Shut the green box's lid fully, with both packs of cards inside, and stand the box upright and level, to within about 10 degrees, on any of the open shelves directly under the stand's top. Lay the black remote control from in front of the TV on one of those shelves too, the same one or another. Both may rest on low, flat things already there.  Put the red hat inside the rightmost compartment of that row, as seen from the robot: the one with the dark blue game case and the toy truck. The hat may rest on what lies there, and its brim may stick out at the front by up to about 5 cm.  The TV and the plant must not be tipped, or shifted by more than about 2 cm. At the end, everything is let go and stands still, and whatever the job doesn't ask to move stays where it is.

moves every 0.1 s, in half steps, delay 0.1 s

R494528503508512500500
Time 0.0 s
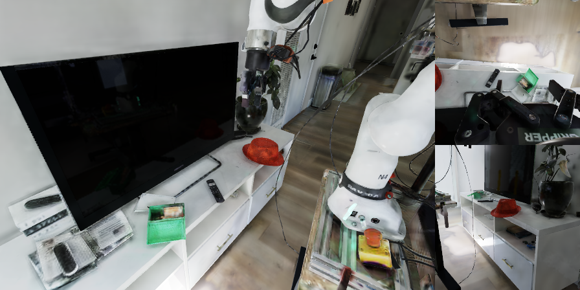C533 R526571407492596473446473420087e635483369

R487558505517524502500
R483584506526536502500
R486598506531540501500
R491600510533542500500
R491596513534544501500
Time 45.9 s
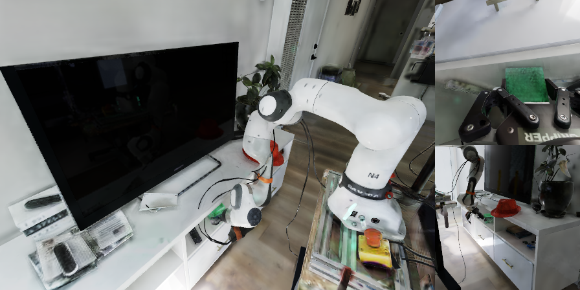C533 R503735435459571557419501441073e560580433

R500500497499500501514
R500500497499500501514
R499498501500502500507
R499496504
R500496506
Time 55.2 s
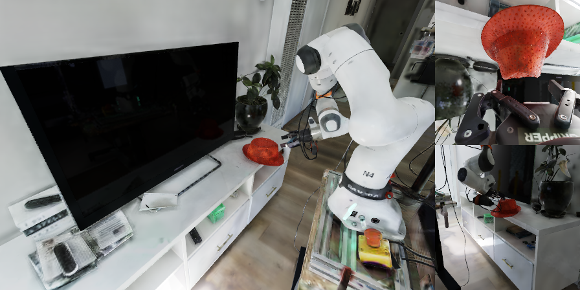C533 R591662507416547525472500404087e595530447

R497496503
R496494502
R497494500
R499494499
R499494499
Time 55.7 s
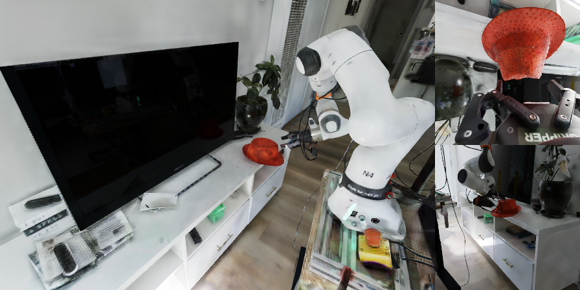C533 R591663508415547525472500404087e596531448

R500494497
R500494497
R500494497
R500494497
R500494497
R500496497
R498498496
R500500494
R500500494
hold
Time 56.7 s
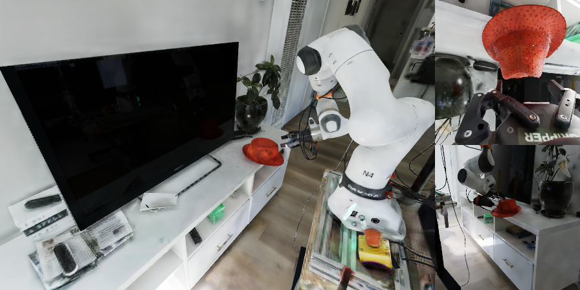C533 R591662508415546525472500404087e596531448

hold
hold
hold
hold
R485510505
R468518509499496499500
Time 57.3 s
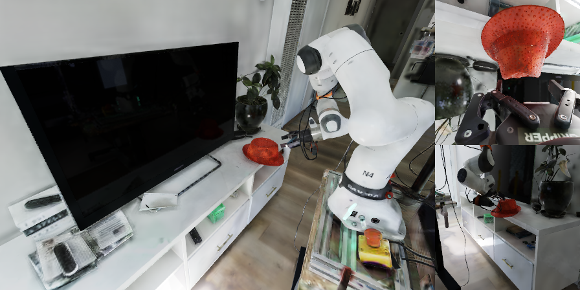C533 R591662507415547525472500404087e596530448

R454526512
R448530518
R449534521e455538502
R452536526e448546501
R457540526
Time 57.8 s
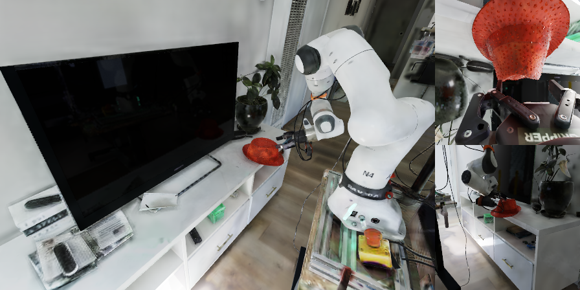C533 R583664507414546523474500403087e594531447

R464544524
R473548524
R479548524e452560505
R488542522e453560504
R495538517
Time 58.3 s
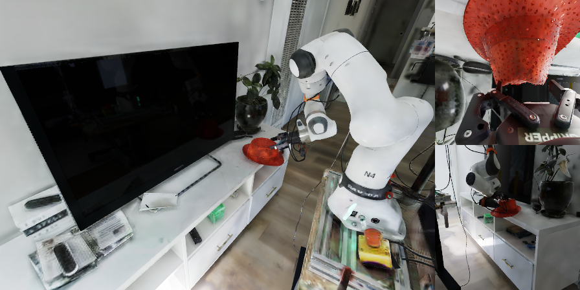C533 R576667509415547523474500404087e589534447

R501528514
R504518514
R504512514501500501460e466542499
R504512514501500501460e467542500
R501514511501500501460
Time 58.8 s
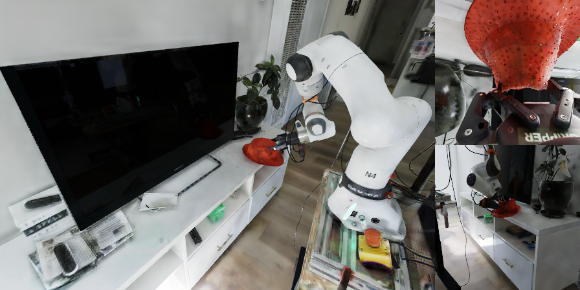C533 R576669510415548523473500404081e586536447

R498516509501498501460
R498516509501498501460
R498516509500498500460
R500516506
R500516503
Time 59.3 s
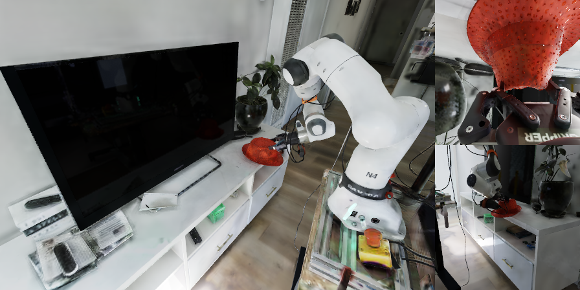C533 R576669511415547523474500404077e583539446

R503516500
R503516500
R504508498
R504498498
R503474497
R503452497e482466478
R504452496e483468480
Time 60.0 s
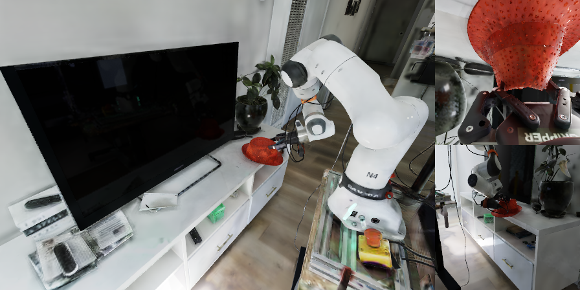C533 R576668512415547523474500403076e582540446

R501458493
R499470489
R499478486
R502478486500504506490
R504478487500506506490
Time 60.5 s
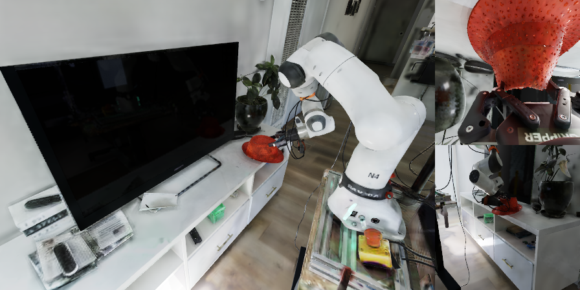C533 R576665512415549521476500403076e579539444

R502478491502504504490
R503480497
R500484500
R500492500
R500500500
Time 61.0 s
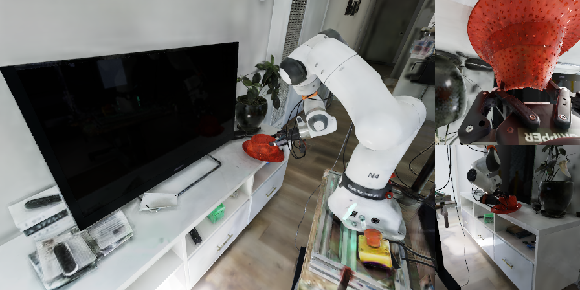C533 R576662511415547523473499404076e579536443

R500506497
R500510497
R500508497
R500508500
R501506501
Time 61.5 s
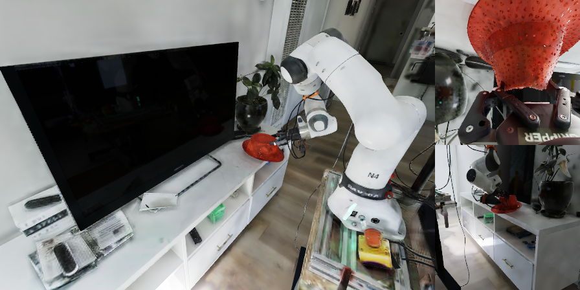C533 R576662511415546524473500404076e580535443

R501506501
R501506501
R501504501
R500504503
R500502503
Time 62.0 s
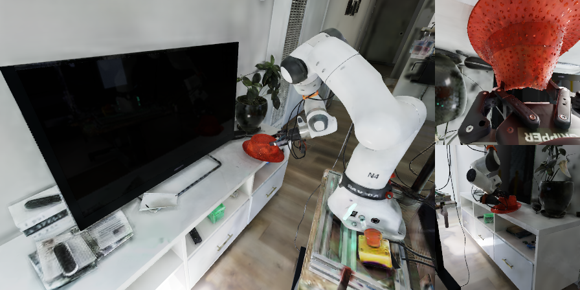C533 R576662511415547523474500403076e580535443

hold
hold
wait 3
R529502494499502499490
R559502489497504497490
R584500485497504497490
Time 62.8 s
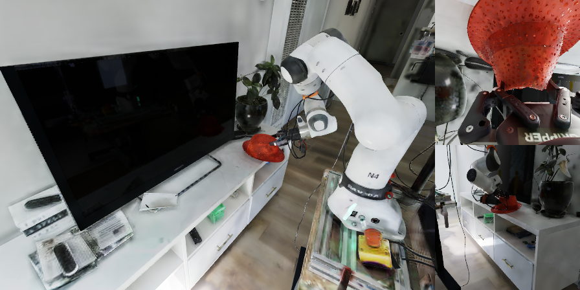C533 R577662511415547523474500403076e581536444

R600498480498506496490
R604494475e513522515
R596492471500502500490e508526512
R592494470500502497490
R588496469
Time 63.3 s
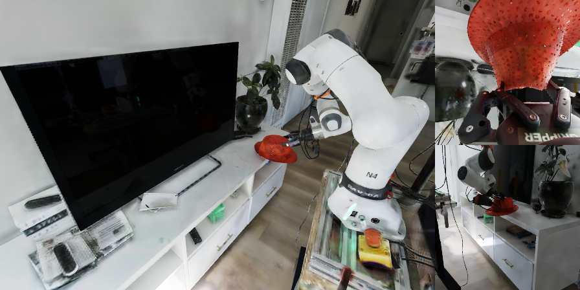C533 R596662509418551526470500405076e586537447

R586494470500500497490
R588494472
R591496474501502499490e521538519
R590498479e521544519
R587514484501502499490
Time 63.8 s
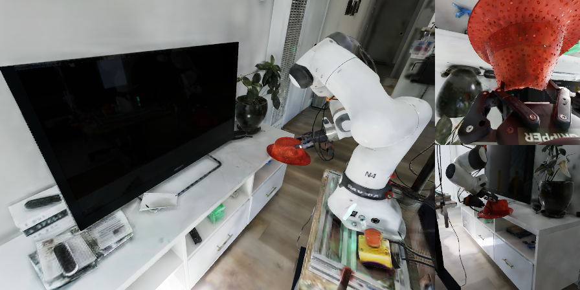C533 R613662505420554527468499405076e591541450

R582530490
R576538496500500500490
R567554507501500501490
R559566513501500501490e535600521
R546574520503502503490e531606517
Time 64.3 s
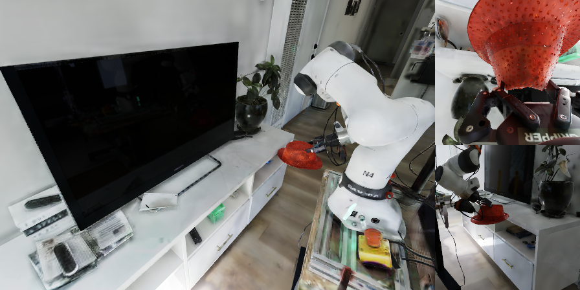C533 R629668503422556529464499407076e598549454

R537586528504502504490
R530594530503502506490
R524594533502504507490
R525594538503506508490
R525594541503510508490
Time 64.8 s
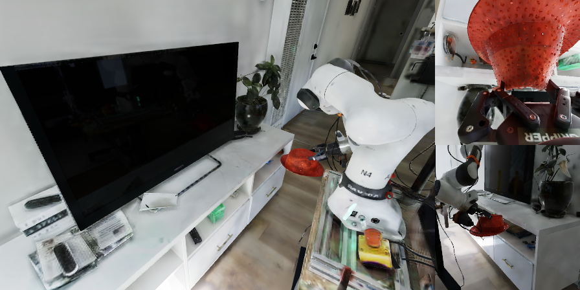C533 R636683505423555531463500407076e605564456

R523592546503512508490
R514592550505516513490
R503592557508522515490
R494588557506524517490
R480582560509528519490e554564485
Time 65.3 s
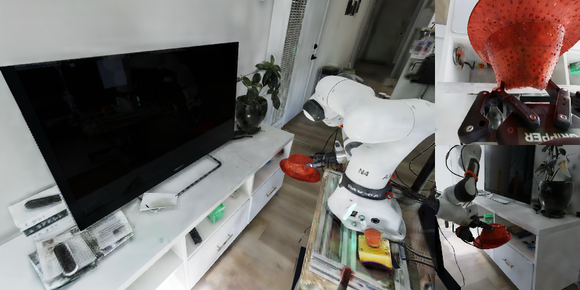C533 R639699512423550539456501410076e615577455

R468576565510530522490e550560483
R468562565511530521490
R458544570509528517490
R450534570506526514490
R441526571503524511490
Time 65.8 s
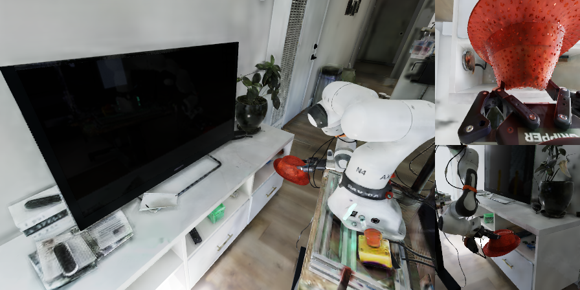C533 R632711522426540554442502419076e621585454

R433520571502522507490
R430518569500520506490
R429514563497520503490e465502500
R428512562497520503490e463500502
R427508563497520503490
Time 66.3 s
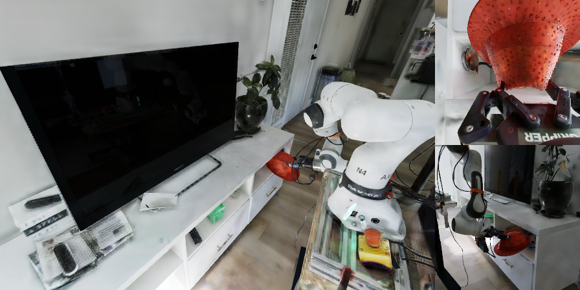C533 R620713535431536563433502426076e618586453

R431504561497520503490
R431506561497520503490
R433508556497518503490
R441508547497516503490
R451512539497512503490
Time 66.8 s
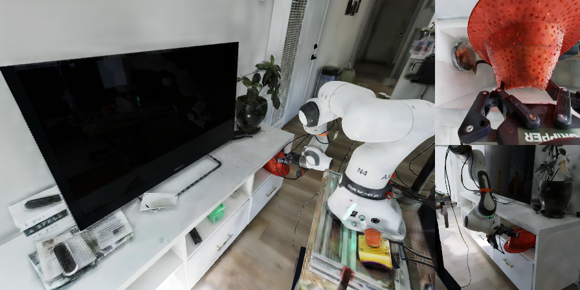C533 R607713547437535569426502432076e612586453

R462514530497508503490
R469518523497506503490
R478520512497506503490
R481526507497506503490
R480528504496504502490
